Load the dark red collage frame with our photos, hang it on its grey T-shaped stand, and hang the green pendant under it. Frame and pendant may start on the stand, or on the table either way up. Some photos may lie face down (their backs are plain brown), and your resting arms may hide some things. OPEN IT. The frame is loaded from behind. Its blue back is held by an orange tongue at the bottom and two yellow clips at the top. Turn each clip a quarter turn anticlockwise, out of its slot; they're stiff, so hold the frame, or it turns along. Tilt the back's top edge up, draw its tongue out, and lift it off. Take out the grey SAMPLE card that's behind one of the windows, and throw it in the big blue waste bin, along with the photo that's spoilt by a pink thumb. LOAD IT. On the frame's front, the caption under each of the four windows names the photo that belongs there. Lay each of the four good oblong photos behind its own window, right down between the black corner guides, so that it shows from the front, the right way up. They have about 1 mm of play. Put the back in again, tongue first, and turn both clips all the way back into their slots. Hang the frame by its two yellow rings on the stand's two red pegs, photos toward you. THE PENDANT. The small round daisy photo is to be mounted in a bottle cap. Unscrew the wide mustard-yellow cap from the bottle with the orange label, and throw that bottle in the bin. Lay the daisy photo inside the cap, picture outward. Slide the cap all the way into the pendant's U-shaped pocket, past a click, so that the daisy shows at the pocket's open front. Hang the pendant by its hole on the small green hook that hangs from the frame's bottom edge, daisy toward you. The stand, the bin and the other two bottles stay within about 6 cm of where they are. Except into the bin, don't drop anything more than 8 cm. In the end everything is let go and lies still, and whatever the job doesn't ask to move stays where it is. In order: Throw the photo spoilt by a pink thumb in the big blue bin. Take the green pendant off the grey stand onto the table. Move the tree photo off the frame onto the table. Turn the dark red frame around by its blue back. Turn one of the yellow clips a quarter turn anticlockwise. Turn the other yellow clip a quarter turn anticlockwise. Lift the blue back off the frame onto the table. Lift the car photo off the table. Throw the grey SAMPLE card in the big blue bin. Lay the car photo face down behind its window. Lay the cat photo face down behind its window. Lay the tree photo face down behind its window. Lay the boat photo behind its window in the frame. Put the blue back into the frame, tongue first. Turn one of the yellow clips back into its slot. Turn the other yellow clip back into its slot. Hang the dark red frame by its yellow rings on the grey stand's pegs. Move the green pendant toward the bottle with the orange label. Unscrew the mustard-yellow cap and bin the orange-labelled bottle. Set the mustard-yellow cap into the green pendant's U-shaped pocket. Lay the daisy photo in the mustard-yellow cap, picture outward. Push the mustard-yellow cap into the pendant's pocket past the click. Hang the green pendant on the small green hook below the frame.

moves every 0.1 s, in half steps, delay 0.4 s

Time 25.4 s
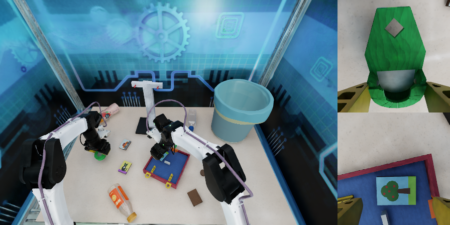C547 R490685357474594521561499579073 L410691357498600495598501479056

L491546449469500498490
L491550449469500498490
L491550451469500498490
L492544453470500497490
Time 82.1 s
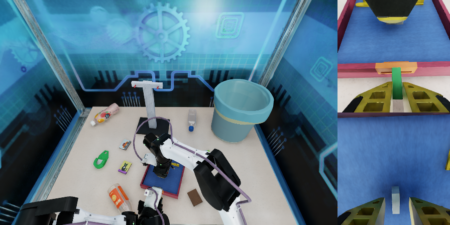C547 R494694333499600502526498596024 L487695307522557579596501473010

R506516495496500496500
R504514496
R503512497
R503510497
R503510497
R503510497
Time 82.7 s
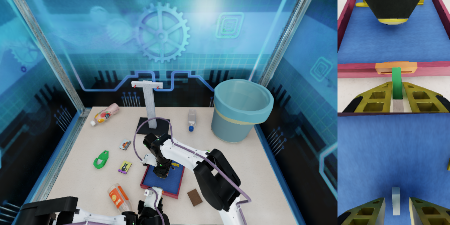C547 R494695333499600502526498596024 L487695307522557579596501473010

R503510497
R501508499
hold
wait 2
R500496500
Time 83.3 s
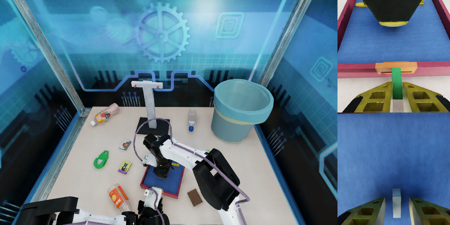C547 R494696332500600501526499596024 L487695307522557579596501473010

R500496500
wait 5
R500496500500500500475
R500496500500500500475
R500498500500500500491
R500498500499500501493
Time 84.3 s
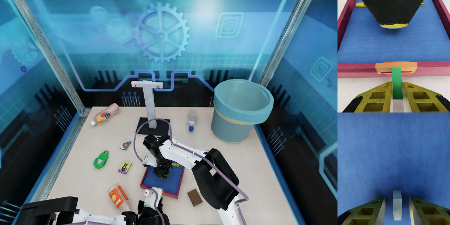C547 R494696332501600501526499596024 L487695307522557579596501473010

R500498500499500501493
R500498500500500500493
hold
hold
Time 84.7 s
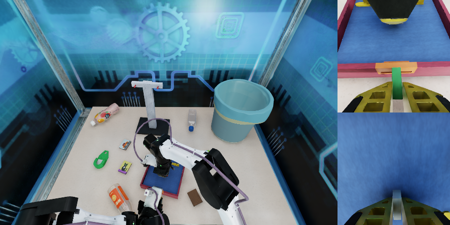C547 R494696332501600501526499596007 L487695307522557579596501473010

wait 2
R500496500504500499493
R499494499511500498493
R499490499516500497493
R501488499519500497493
R501486499521500497493
R501484499524498497493
R500484500524498497493
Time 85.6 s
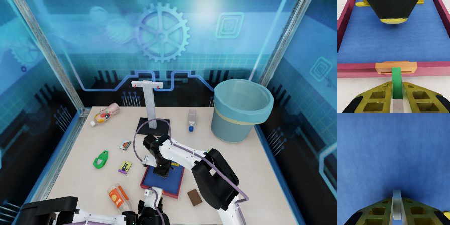C547 R494696332502600502526498596007 L487695307522557579596501473010

R501484499524498497493
R500488500519498497493
R500492500513498499493
R501494501508498500493
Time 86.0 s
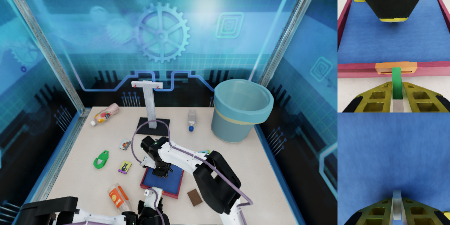C547 R494694332504599510527490596007 L487695307522557579596501473010

R501496501508498500493
R501496501508498500493
R501496501508498500493
R501496501507498502493
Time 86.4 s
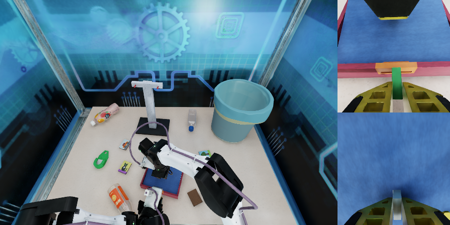C547 R494693332506599515526484595007 L487695307522557579596501473010

hold
hold
hold
hold
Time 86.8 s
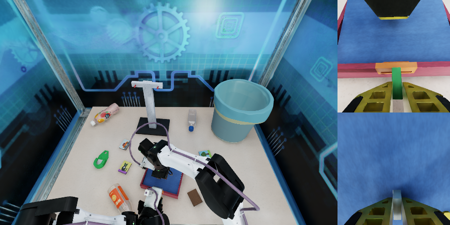C547 R494693332506598517526482595007 L487695307522557579596501473010

hold
R503500503
R504500507
R504500510
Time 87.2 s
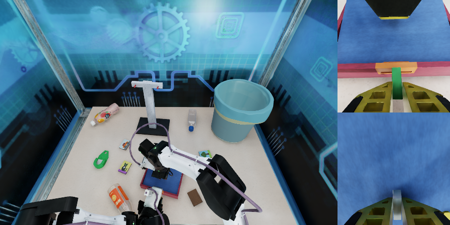C547 R494692332505598519526481595007 L487695307522557579596501473010

R505498514
R505498517500500497493
R502498520
R502496523
R503496527
R503498524
R503500521
R502504517
R502504514
R502504514497506500493
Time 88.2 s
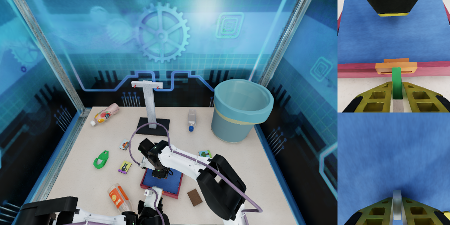C547 R494692333505598520524479595007 L487695307522557579596501473010

R502504514497506500493
R502504514
R501504510
hold
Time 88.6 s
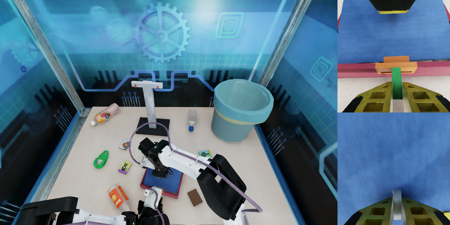C547 R494691333506598520524479595007 L487695307522557579596501473010

R497502494
R497502494
R497502494
R497502494
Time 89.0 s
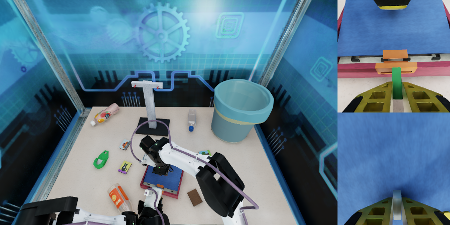C547 R495692336506598520526479594007 L487695307522557579596501473010

R497502494
R499502496
R499502496
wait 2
R500498497
R502492496499500501493
R502484496
R500476497500498503493
R500466497
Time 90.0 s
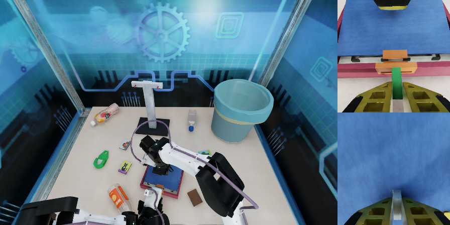C547 R495692336506598520526479594008 L487695307522557579596501473010

R500456497
R500440497
R500426497
R529428493501502507493
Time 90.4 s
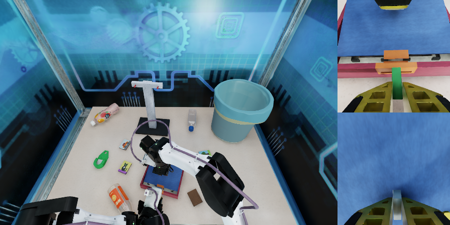C547 R495691336507598519526480594008 L487695307522557579596501473010

R559434490501506513493
R584440483501508516493
R577448487501508513493
R570454491502504514493 L501500499500500500521
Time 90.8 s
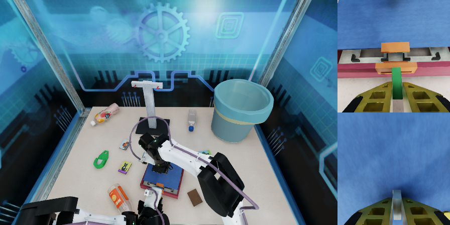C547 R495686336507598519526480594008 L487695307522557579596501473010

R567464488502502514493 L501500499500500500521
R582468483501502516492 L500500500500500500517
R564466493503502516493
R561470499506500516493
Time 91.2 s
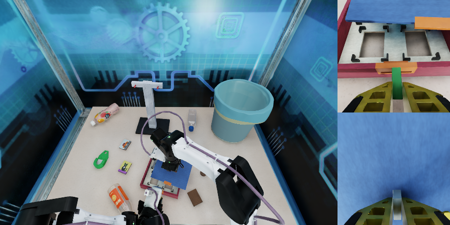C547 R506680335504598517534482592008 L487695307522557579596501473012

R563480495506496516493
R578490491503498516493
R560486497506496513493
R554492500506496513493 L500494492
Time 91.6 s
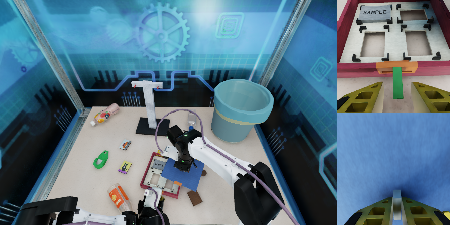C547 R520677333501599514540487590008 L487695307521557579596501473030

R555502499506496513493 L498488486
R567510494504500513493 L495482480
R555504499507500510493 L497480481
R551504500508500509493 L495474486500494494500
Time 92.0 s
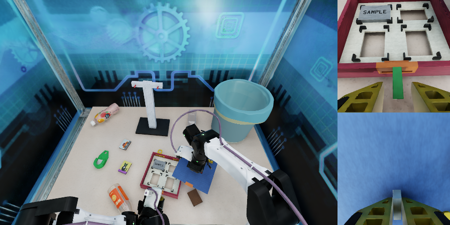C547 R532678331500599510545491589008 L487695307521557579596502473030

R554508500507500507493 L490472492500490494500
R570514496504502507493 L489468494497488494500
R557508497505500506493 L496468496499490493500
R555510499505496506493 L494464511496484490505
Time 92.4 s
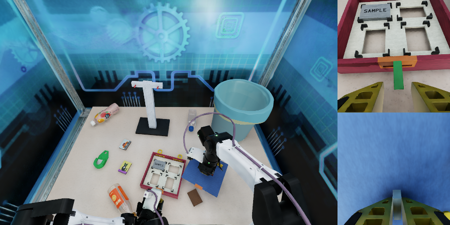C547 R544682329498600506549496587008 L486694304521558579596504472030

R555514499506494503493 L487466528493476490505
R571522498503496503493 L484462542491470490500
R557520497 L485468537491474490500
R555528499501492499493 L483474537488474489508
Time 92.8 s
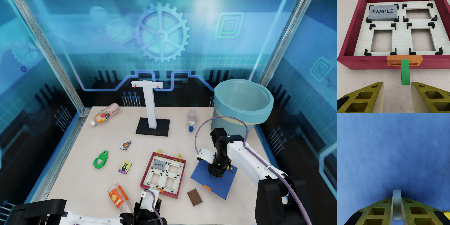C547 R554685328497600503554499584008 L483692304518559579597503476031

R558538499497488497493 L478476536486474491508
R572550497495490494493 L478474544484470488500
R558538496497490494493 L487476530486478488500
R536534498502490496493 L483476537484474488508
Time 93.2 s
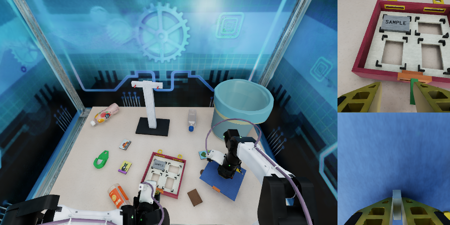C547 R564687328497600502557500582008 L481688310510560580599500488036

R516534499504488496493 L475476547481470488508
R510532499503490497493 L478476547482470486500
R510536499503494497493 L470480551482470486508
R511536501503494497493 L468488551479470489508
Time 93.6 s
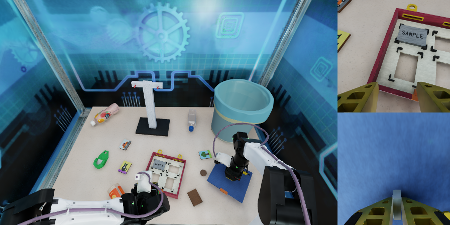C547 R574693327498600498556503583008 L477685317500563577600498502045

R510534499504496496493 L474492545479472489505
R510526499503496497493 L470496554479468489509
R508514500504496496493 L468508554478468490508
R508508500504496496493 L469514547476472492500
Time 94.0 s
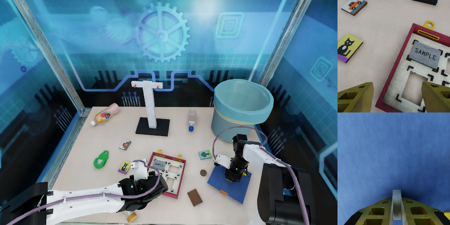C547 R574698327498600498555503584008 L471680327490568572598493520056

R509506498503496497493 L466514552478470490508
R507506496 L469516555476468489508
R507506496 L475518550478472490505
R507506496 L469522552478470490508
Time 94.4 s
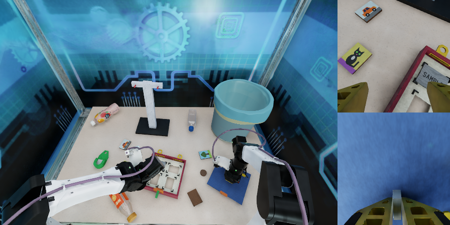C547 R574700327498600498555503584008 L466677337483572567593490535064

R504502499 L465524551475468490508
L471524545478470490500
L466528546476466489506
L465534545474466489506
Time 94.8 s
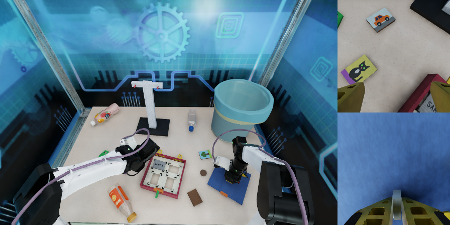C547 R575701327499600498554502584008 L459677348475578557585490552075

L471532537476470489500
L464536538476466489500
L460540536474464489500
L472536531476468489500
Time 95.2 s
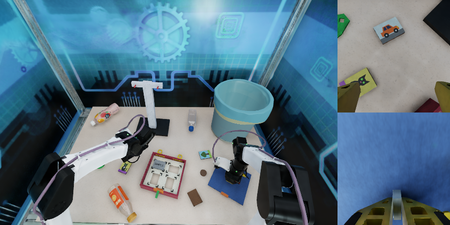C547 R575701327499600499553502585008 L453678357469582549576490564083

L465540529475466487500
L465540518475468487500
L469540520477470486500
L478536506481476491500
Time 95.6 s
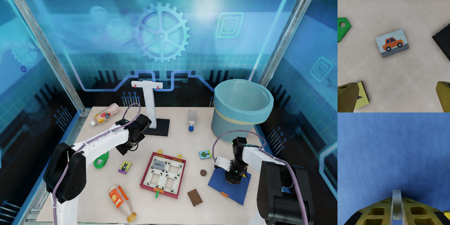C547 R575701327499600499553502585008 L447681367466586538564492576084

L483536499481478491500
L487534498481482491500
L489532502483482491500
L484532501482482492500
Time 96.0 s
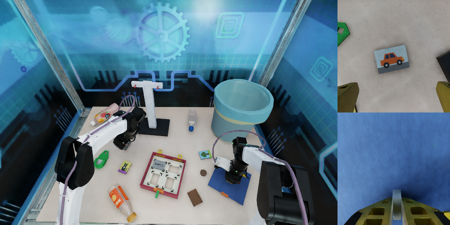C547 R575701327499600499553502585008 L441683375465590528552494585084

L485532498483482493500
L488532495483484493500
L490532492483486493500
L492532494483486493500
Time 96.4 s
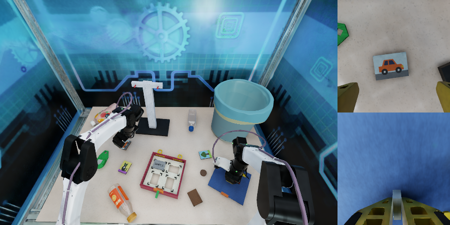C547 R575701327499600499553502585008 L439685377466591523546495589084

L493530493485486492500
L495530488486490494500
L498528483486492494500
L501526483488494495500
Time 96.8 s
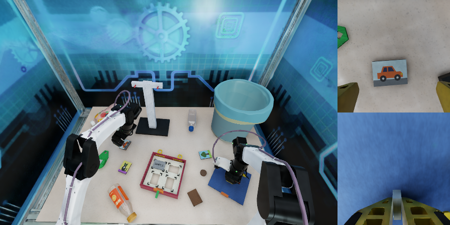C547 R575701327499600499553501585008 L436686380466592519541496591084

L502526485488494495500
L502526485488494495500
L502522487489494497500
L500514492493496498500
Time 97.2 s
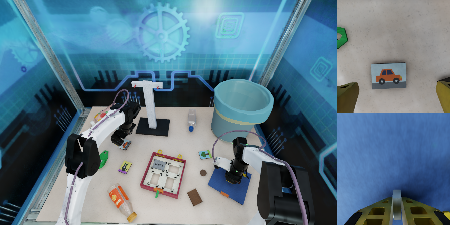C547 R575701327499600499553501585008 L435687380467593517539497592084

L500504494
hold
hold
hold
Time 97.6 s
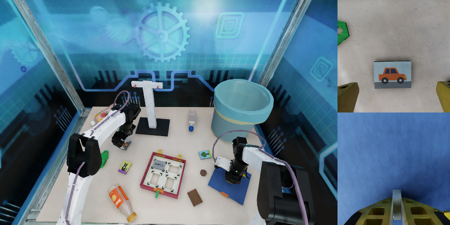C547 R575701327499600499553501585008 L436690379468594512537501593084

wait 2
R500500500500500500520 L501518501503500500500
R500500500500500500520 L503532500504502499500
R500500500500500500516 L503536500
L505532506509502498500
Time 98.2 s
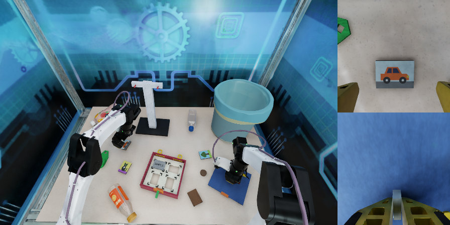C547 R575701327499600499553501585008 L436690378468594511536502593084

L510520518514502495500
L510518518513502496500
L512506519513502496500
L510504520513502496500
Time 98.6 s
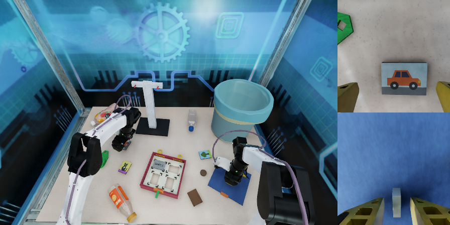C547 R575701327499600499553501585026 L435696375467594507536506593084

L508508515510502496500
L507514510507502499500
L508516509506502497500
L507516510506502497500
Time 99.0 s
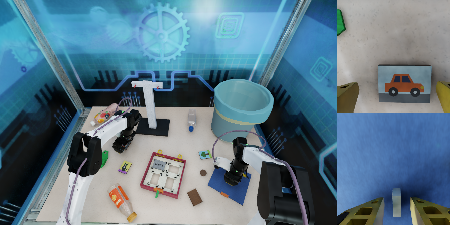C547 R575701327499600499553501585026 L435699376467594508536504593084

L507516507
L505514506
L505512506
L507510507
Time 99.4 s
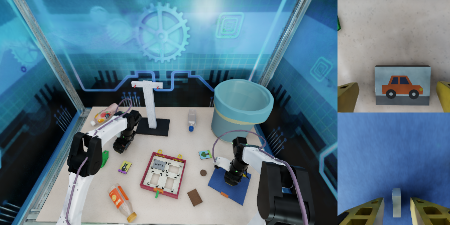C547 R575701327499600499553501585026 L435700376467594509536503593084

L507510507
L505508506
L505504506
L504500504
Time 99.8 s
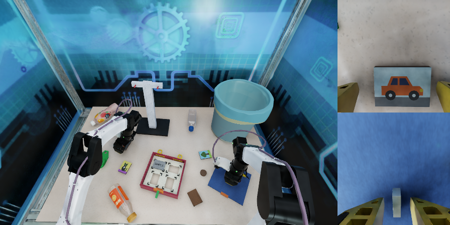C547 R575701327499600499553501585026 L435701376467594509536503593084

L503500503
hold
hold
hold
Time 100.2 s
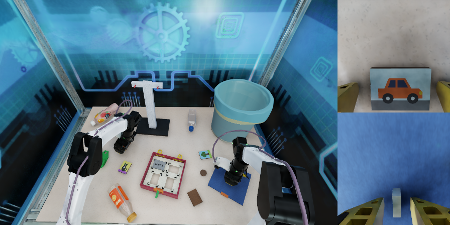C547 R575701327499600499553501585026 L435702377468594511536501593084

hold
R500492503504500499500 L500498497499500501460
R501484507507500499500 L500498497499500501460
R502472509510500499500 L499498499499500501460
R502464509510500499500 L499498499499500501460
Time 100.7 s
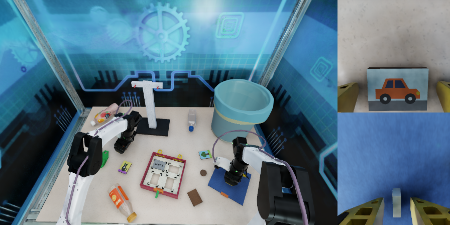C547 R575701327499600499553501585026 L435702377468594511536501593084

R483454523506498500500 L499498499499500501460
R464448535501494499500 L499498499499500501460
R463454534
R447468537496494501506
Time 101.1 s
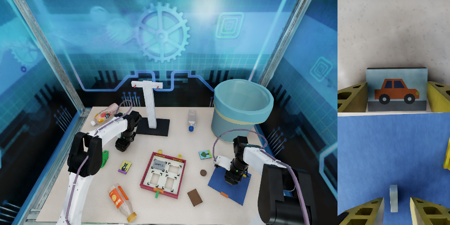C547 R575698328500600503553498585026 L435702378468594511536501593061

R442486531490496501506
R431492540487494501500
R446500530487496501500
R444502524489498499506
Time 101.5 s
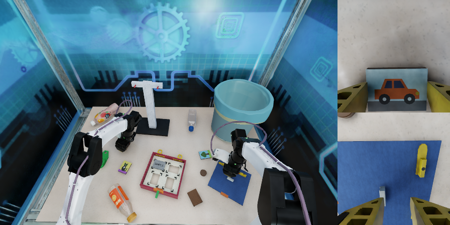C547 R571690335500600509550492586029 L435702378468594511536501593061

R437502522487498498506
R421502531487494498500
R436506525490496498500
R440508517489498497505
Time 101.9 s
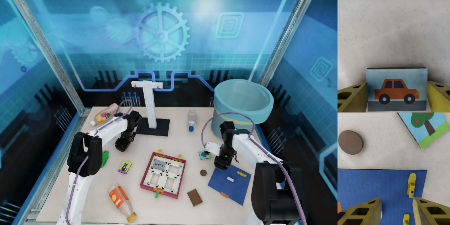C547 R563687342499600509546492588033 L435702377468594511536501593061

R436508512489498497505
R421506520489496497500
R434510514490496495500
R436512507490498495506
